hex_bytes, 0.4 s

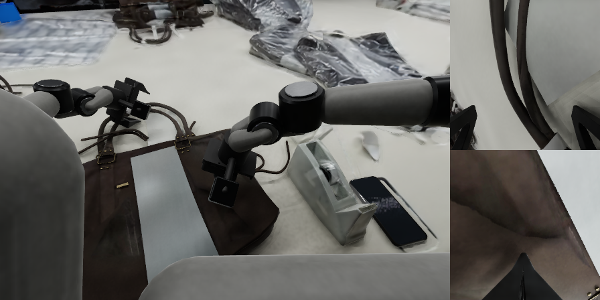R -8 405 297, -27 96 0, -95 -26 18, 0. L -262 409 594, 38 67 64, -36 74 -57, 89. Base. Camera 452, 1 71 70, 100 -1 0

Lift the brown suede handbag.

7FC7E785880A80A7FAFFF8527807E881F81481101F800800800
